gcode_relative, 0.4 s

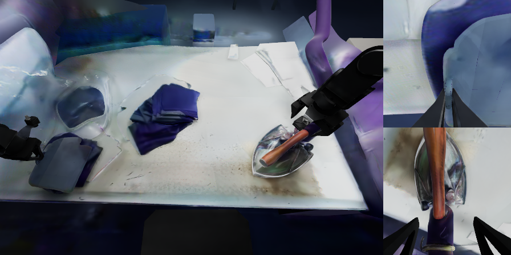R 485 -317 191, 1 0 -100, 84 55 1, 74. L 428 560 71, 0 0 -100, -9 -100 0, 8. Base. Camera 218 25 636, 50 0 -87, 0 -100 0

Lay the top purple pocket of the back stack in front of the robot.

T1 G91 G1 X0.0 Y0.0 Z0.0 A0.0 B0.0 C0.0 S75.0
T2 G91 G1 X0.0 Y0.0 Z0.0 A0.0 B0.0 C0.0 S33.9
